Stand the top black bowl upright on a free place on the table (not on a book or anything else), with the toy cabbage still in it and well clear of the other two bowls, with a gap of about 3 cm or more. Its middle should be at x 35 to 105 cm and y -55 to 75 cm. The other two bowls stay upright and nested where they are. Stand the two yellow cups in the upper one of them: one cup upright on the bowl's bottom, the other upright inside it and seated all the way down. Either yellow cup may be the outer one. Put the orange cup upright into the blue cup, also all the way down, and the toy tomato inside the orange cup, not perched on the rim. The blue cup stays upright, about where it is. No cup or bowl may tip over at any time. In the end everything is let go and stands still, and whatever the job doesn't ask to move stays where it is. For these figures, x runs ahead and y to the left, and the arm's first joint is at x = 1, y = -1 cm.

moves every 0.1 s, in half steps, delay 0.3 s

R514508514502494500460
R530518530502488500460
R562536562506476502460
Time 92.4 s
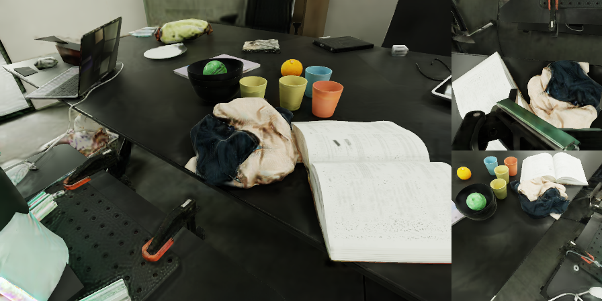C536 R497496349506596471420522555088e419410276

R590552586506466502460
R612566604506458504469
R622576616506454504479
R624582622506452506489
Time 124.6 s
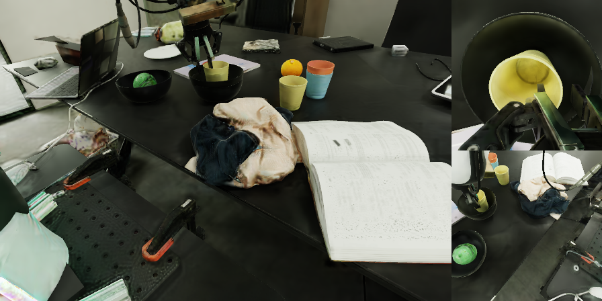C536 R486565447511599505409512459034e460435347

hold
hold
hold
R496476496
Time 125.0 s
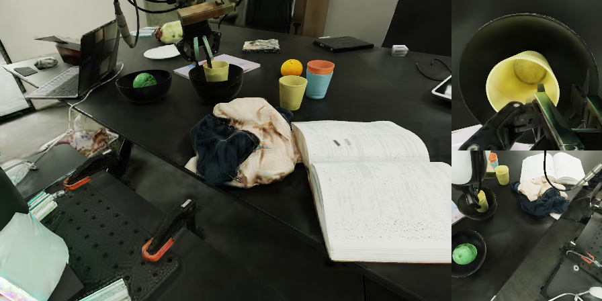C536 R485565447511599505409512459034e459434346

R492452488500500504500
R510430490500506502500
R532416488498512498500
R578432470496516496500
R612456454496520498500
R642488443496520498500
R658512435494520500500
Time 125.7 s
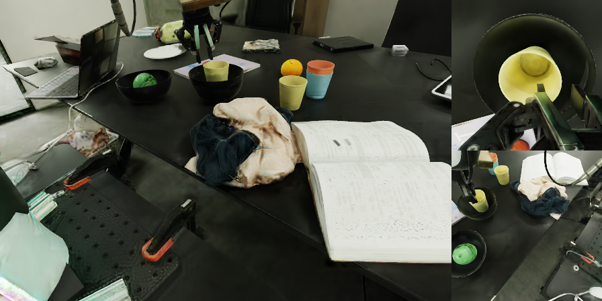C536 R487556447511599507408513462034e459431343

R660526435494518500500
R656532443496518502500
R650538455496518502500
R646540465498518500500
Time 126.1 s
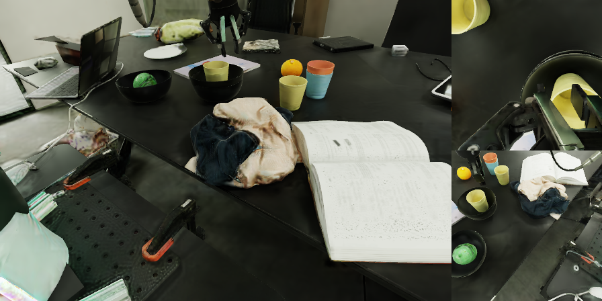C536 R508552439513599505405514472034e463429339

R618538480498514500500
R592534492498512500500
R554526508500506500500
R530518516
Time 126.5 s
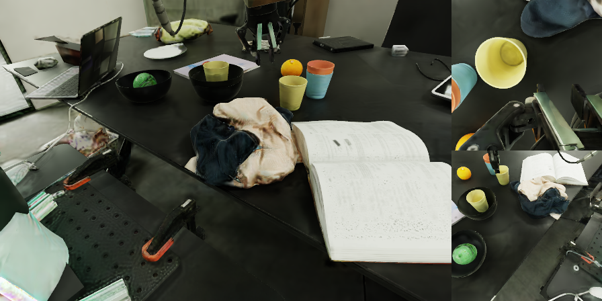C536 R530555428513599503403513481034e470431337

R514514518
R510510518
R510510516
R510510516
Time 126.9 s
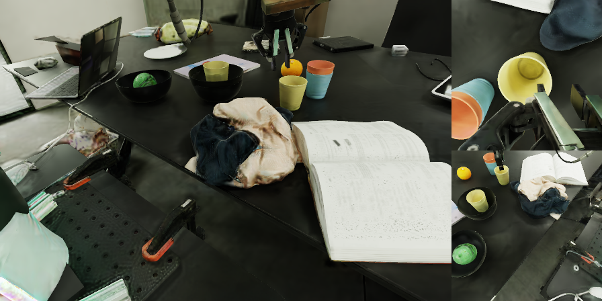C536 R538558426513599502402513485034e474434337

R508512514
R504510510
R502506504
hold
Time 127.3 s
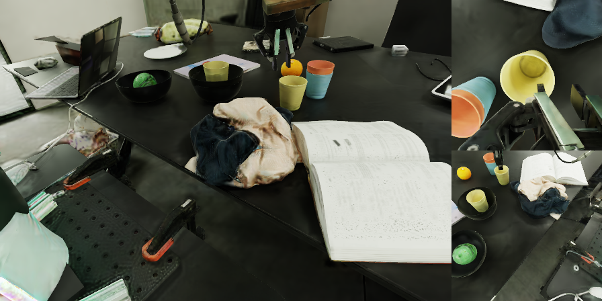C536 R539558427513599503402513485034e474435338

R500498496
R500496494
R500496494
R498496494
